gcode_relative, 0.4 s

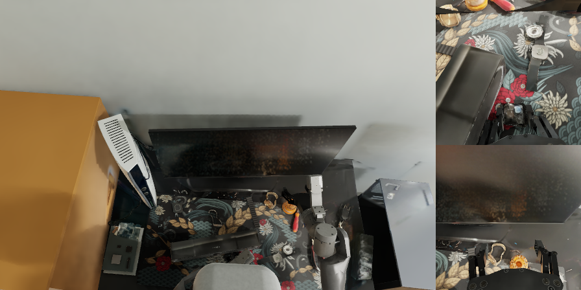R 460 -209 224, 80 16 -58, 18 -98 -2, 72. L 236 -57 21, 45 -57 -69, -78 -63 0, 36. Camera 48 51 1325, 45 2 -89, 8 -100 2

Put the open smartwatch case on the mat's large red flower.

T2 G91 G1 X-0.1 Y-0.1 Z-1.7 A0.0 B0.0 C0.0 S50.5
